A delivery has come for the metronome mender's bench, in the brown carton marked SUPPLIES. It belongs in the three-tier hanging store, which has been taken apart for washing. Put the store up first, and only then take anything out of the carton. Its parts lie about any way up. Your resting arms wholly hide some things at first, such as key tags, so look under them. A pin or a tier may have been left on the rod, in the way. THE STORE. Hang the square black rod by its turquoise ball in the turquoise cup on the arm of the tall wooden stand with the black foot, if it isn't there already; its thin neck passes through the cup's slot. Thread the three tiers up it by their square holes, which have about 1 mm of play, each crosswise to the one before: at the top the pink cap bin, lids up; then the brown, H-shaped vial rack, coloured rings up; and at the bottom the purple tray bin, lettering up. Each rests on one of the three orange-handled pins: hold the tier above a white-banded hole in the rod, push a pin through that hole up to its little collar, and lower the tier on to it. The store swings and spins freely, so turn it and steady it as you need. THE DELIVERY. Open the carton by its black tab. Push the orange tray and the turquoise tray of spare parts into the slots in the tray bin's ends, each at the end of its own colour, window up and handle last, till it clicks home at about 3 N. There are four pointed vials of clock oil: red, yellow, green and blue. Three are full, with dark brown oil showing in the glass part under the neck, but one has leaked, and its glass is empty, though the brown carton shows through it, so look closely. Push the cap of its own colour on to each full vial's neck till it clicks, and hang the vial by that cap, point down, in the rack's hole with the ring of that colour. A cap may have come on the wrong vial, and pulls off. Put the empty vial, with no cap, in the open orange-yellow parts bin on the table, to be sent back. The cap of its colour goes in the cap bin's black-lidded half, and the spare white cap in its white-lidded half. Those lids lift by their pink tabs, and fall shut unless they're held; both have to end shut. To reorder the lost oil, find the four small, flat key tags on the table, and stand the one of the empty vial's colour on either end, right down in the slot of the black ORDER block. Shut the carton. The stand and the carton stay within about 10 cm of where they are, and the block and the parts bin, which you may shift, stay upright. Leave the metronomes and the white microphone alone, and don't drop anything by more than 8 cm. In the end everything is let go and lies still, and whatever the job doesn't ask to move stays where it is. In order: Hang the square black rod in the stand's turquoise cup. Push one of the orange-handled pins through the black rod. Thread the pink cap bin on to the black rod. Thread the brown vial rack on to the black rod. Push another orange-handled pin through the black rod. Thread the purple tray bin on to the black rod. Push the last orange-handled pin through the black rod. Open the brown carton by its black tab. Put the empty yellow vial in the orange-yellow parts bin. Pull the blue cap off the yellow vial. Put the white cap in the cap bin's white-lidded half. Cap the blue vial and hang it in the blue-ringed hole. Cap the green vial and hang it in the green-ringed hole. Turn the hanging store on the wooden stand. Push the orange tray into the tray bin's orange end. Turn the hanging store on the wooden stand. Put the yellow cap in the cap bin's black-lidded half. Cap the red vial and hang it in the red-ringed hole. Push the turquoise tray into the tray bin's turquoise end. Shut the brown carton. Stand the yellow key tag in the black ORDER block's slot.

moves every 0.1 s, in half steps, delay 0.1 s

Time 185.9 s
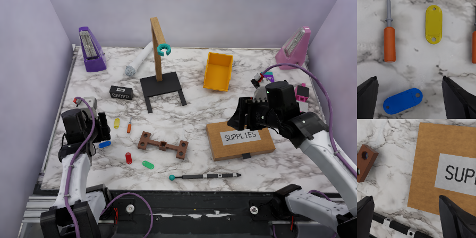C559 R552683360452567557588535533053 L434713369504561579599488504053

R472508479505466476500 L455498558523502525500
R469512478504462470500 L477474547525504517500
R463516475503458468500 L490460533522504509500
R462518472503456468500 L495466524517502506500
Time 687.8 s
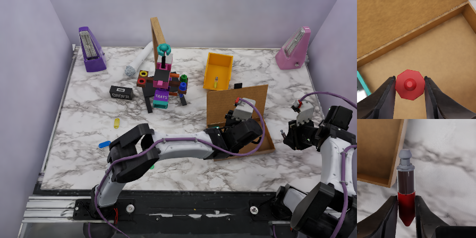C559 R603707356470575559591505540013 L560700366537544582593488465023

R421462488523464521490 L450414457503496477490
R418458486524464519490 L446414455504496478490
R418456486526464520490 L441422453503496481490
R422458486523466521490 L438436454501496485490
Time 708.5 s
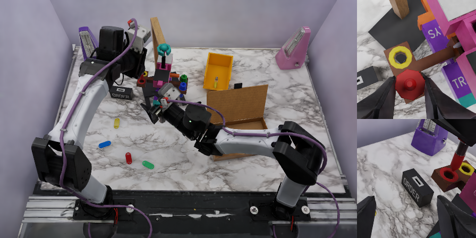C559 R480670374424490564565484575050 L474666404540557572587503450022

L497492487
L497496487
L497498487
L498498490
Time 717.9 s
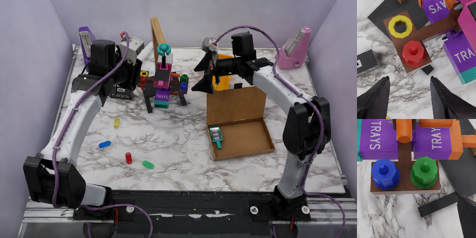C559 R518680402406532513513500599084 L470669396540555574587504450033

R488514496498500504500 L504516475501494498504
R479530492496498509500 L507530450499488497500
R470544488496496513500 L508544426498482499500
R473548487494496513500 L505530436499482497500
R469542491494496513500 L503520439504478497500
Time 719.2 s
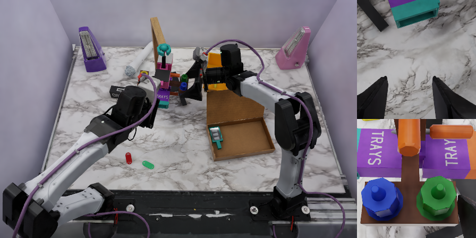C559 R509690402403523509510503599084 L483684369530557576592502462036

R504496511 L553544488501462498500
R499496506 L555536496503460495500
R499496506 L562520502506460492500
R499496506 L540498509512466490500
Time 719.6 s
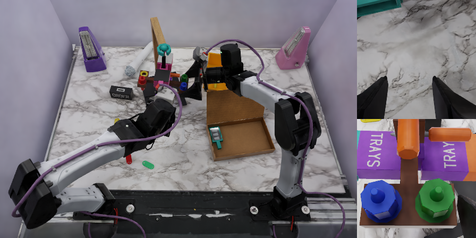C559 R509690402403523509510503599084 L495692365522560577595503470036

R499496506 L543494508512466490500
R499498506 L543504503510464494500
R500498504 L558520495505466498500
L563532491504466502500
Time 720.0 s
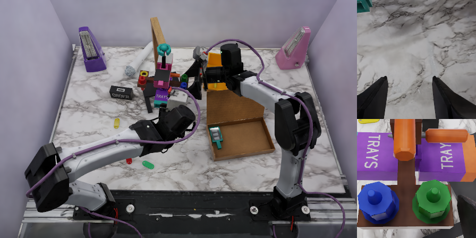C559 R508689403403523510511502599084 L506693365516558580598500480036

L555534489504464502500
L552528490506464501500
L527514495508470502500
L525516495508472502500
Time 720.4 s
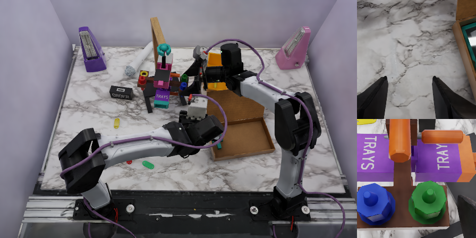C559 R508689404403523511512502599084 L520700363509560580599500489036

L527516495507470504500
L547520495507470504500
L529520492506476505500
L522526491507476508500
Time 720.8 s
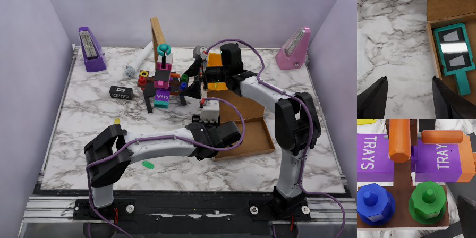C559 R508689404403523511512502599084 L531703362503560580600497498036

L521520490506474510500
L538516495510474507500
L527518491509478509500
L504520491507480513500
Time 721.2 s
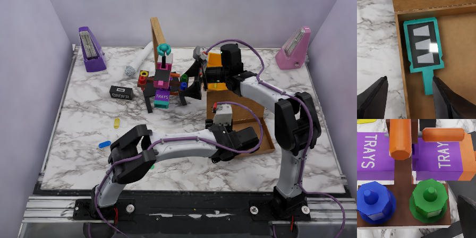C559 R509689403403523511512502599084 L541707360498561579600495506036

L496508496506480514500
L499500502507482513500
L496502500507486513500
L487504496506488514500
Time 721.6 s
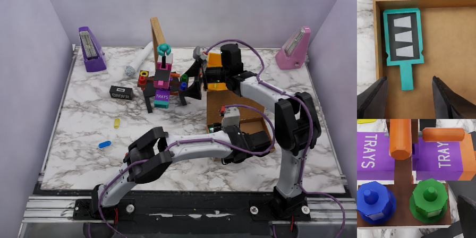C559 R509690403403523511512502599084 L547710360493562578599494513036

L484502496506490514500
L487500498506490514500
L487500498506492514500
L487504496506492514500
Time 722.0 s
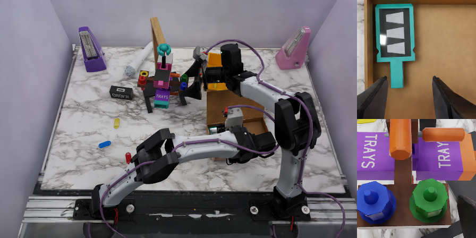C559 R509690403403523511512502599084 L550711360490563577598494517036

L482504496506494514500
L479500496506494514500
L477496497508496515500
L476494499508496515500
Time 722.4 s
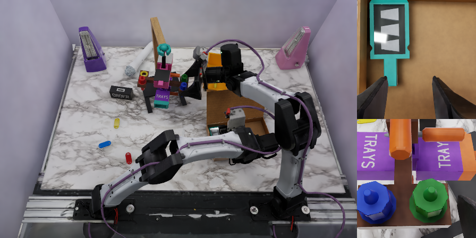C559 R509690403403523511512502599084 L551712359489563577598495519036

L474496498508498515500
L474496498508498515500
L474496498509498513500
L476496499507498513500
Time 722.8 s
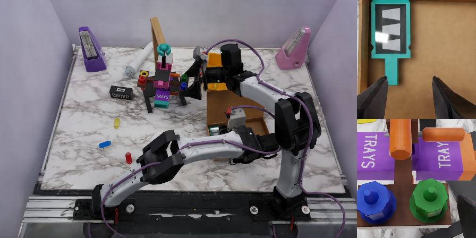C559 R509690403403523511512502599084 L551712359487563577598496519036

L481498502506498510500
L485500504504498506500
L489502504
L495504502
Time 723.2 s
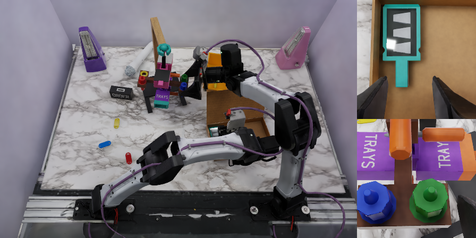C559 R509690403403523511512502599084 L549711359485560579598499520036

L497506501
L498504499
hold
hold
hold
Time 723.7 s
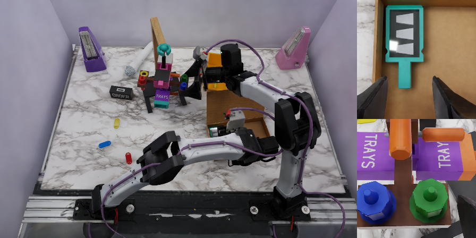C559 R509690403403523511512502599084 L548712359484560579598500520036

hold
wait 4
R500500500500498500474 L499510502498500499483
R500502500500498500474 L495516502498500499483
R500500500500498500481 L495520502498502499488
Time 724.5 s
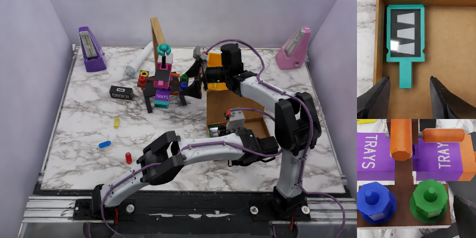C559 R509689403403523511512502599074 L548713359483560579598501520026

R500500500500500500489 L499516502
R500500500500500500489 L504506502499502493500
R498500499500500500489 L507500504500502491500
L504496504499502493500
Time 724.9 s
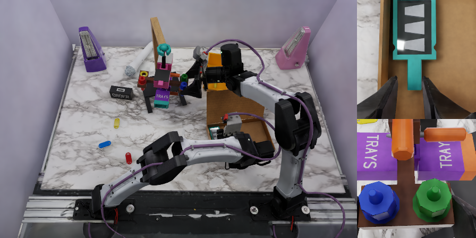C559 R509689403403523511512502599070 L546718358482560578598504520020

L507488504500502491500
L509482504500502491500
L509478504500502491500
L509474504499502493500
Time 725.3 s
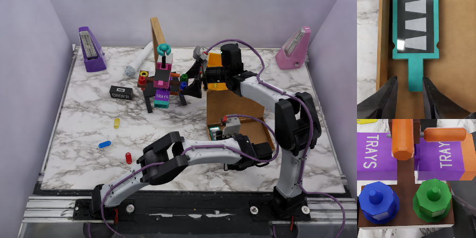C559 R509689403403523511512502599070 L545721358482560578598504520020

L506474505499502493500
L506474505499502493500
L504474504499502493500
L505476503499500493500
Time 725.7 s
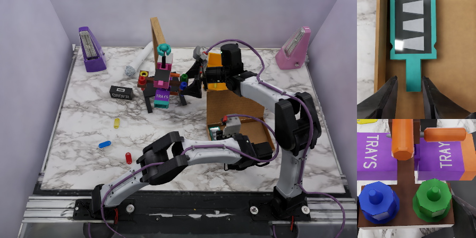C559 R509689403403523511512502599070 L546720358483560578598503519020

L502486501
hold
L501506498
L501506498
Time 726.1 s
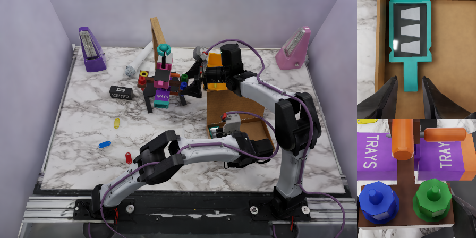C559 R509689403403523511512502599070 L546717359485560578598500519020

L500506500
L500504500
L500504500
L500504500
L500504500
hold
L500504500
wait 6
L500506500
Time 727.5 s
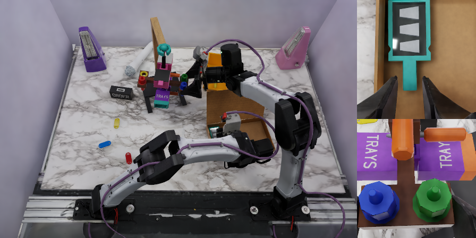C559 R509689403403523511512502599070 L547717359485561578598500519020

L498506499
L497522501
L498532499498500504500
L498540499
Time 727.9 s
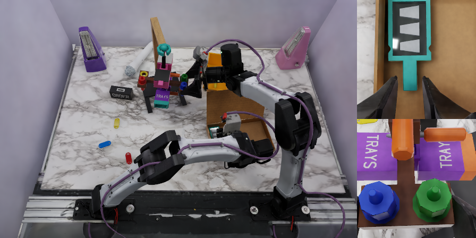C559 R509689403403523511512502599070 L547717359485561578598500519020

L496544500
L496540500
L497530501
L500526500
